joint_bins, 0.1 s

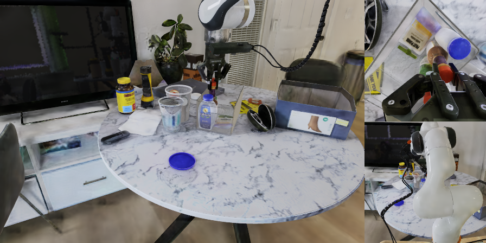R joints 3 47 -9 -76 7 125 13, 742 -45 169, 0 0 -100, 35 94 0, 23. Camera 152 596 460, 69 -56 -46, -63 -77 1

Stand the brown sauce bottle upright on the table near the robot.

128 128 128 128 128 128 128 0
